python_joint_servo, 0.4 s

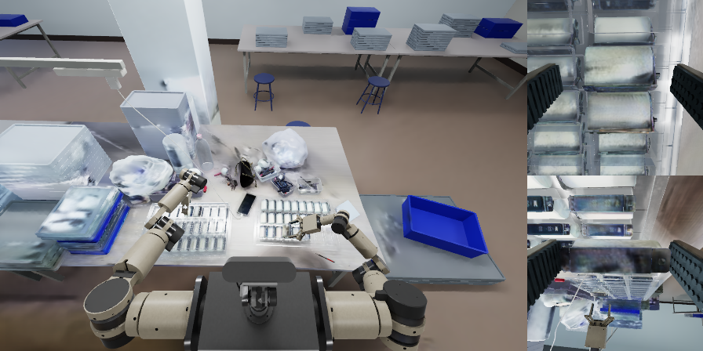R joints 143 -77 44 84 71 -74 -37, 436 -160 105, 12 70 -70, -99 11 -6, 72. L joints -156 -96 134 -28 -27 93 -115, 565 425 107, 0 20 -98, 100 1 0, 75. Camera -104 0 1184, 65 -1 -76, 0 -100 2
right.servo_j([2.497, -1.342, 0.773, 1.464, 1.232, -1.297, -0.641])
right.gripper.move(0.072)
left.servo_j([-2.723, -1.675, 2.337, -0.492, -0.463, 1.624, -2.009])
left.gripper.move(0.075)

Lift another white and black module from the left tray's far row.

right.servo_j([2.524, -1.180, 0.959, 1.268, 1.425, -1.480, -0.986])
right.gripper.move(0.061)
left.servo_j([-2.758, -1.701, 2.344, -0.339, -0.473, 1.529, -1.961])
left.gripper.move(0.076)
